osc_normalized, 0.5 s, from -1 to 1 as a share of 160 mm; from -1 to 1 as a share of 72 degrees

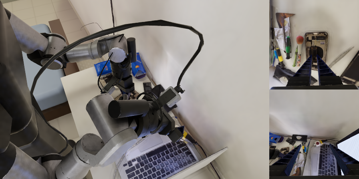R 438 -220 224, 79 12 -60, 13 -99 -3, 103. L 374 39 17, -8 -24 -97, -32 93 -20, 19. Camera 200 -414 761, 26 52 -81, 90 -44 0

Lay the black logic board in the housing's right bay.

[0.000, 0.000, 0.000, 0.000, 0.000, 0.000, -1.00, -0.004, -0.044, 0.030, 0.052, -0.024, -0.009, 0.23]
